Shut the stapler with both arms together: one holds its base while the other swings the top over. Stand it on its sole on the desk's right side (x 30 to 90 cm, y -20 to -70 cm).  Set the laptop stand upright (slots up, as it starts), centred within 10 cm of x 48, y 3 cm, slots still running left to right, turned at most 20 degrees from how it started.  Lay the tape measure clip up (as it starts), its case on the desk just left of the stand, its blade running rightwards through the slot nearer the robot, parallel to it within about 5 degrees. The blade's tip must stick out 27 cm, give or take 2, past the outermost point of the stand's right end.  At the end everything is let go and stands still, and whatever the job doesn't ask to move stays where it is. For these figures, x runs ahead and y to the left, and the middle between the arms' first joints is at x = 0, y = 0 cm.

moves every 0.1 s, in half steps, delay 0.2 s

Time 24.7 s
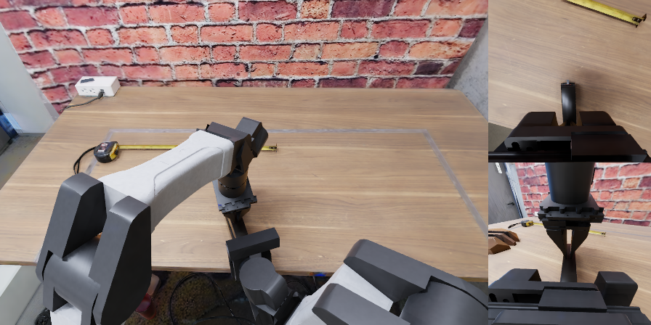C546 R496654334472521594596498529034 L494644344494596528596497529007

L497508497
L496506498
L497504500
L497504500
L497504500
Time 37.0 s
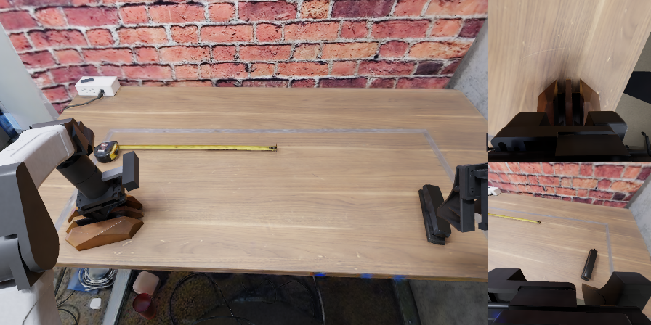C546 R591608324490563577599498514059 L413650349516599503529498404020

L500500500500500500492
L500500500500500500492
L500500500500500500492
L501472499
L501446499
L515430505
L528428515508502503492
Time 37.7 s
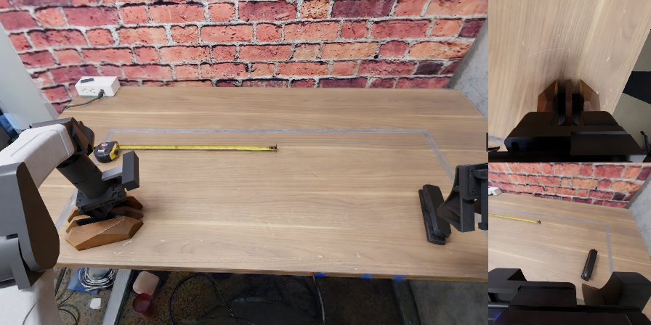C546 R591608324490563577599498514059 L414649348517599501529495404008

L553446516508504503492
L579460514507504502493
L586464513507504502492
L586464507507502502493
L583464504507500502492
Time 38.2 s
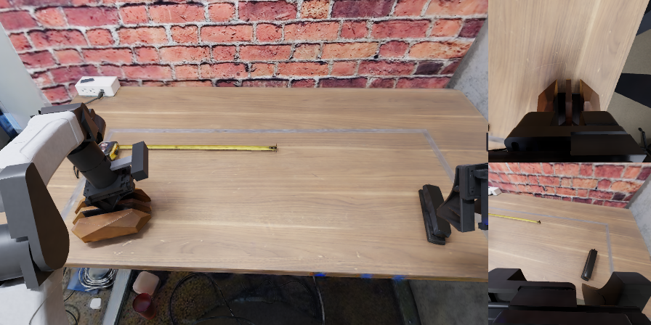C546 R591608324490563577599498514059 L424644350517599500524495403008

L579466506507498502492
L582466506508498500492
L582464509508498500492
L579464509508498500492
L580464513510500499492
